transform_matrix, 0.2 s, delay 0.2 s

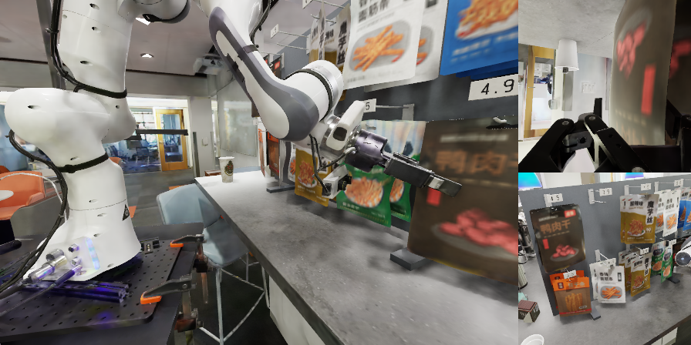R 677 -235 194, 68 -62 -38, 67 75 -2, 60. Camera 316 -531 291, 13 97 -19, 99 -14 -3
matrix: -0.300 0.667 0.682 0.677 0.240 0.745 -0.622 -0.235 -0.923 -0.023 -0.384 0.194; gripper: 0.060

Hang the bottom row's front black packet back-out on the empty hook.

matrix: -0.281 0.660 0.697 0.674 0.246 0.751 -0.612 -0.233 -0.928 -0.001 -0.373 0.185
